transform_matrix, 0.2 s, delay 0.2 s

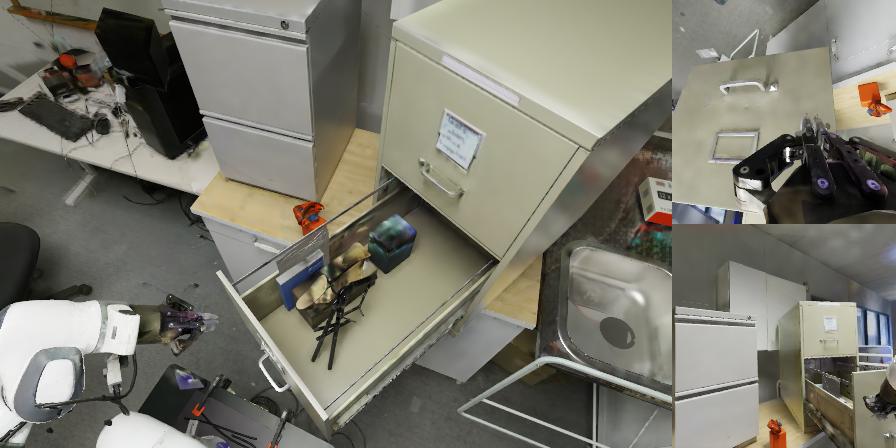R 251 23 324, 55 -48 -68, 63 77 -4, 0. Camera 98 -350 1105, 52 25 -81, 43 -90 -1
matrix: -0.549 0.631 0.548 0.251 0.407 0.775 -0.484 0.023 -0.730 -0.043 -0.682 0.324; gripper: 0.000

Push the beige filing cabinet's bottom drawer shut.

matrix: -0.530 0.620 0.579 0.278 0.388 0.784 -0.484 -0.005 -0.754 -0.032 -0.656 0.346
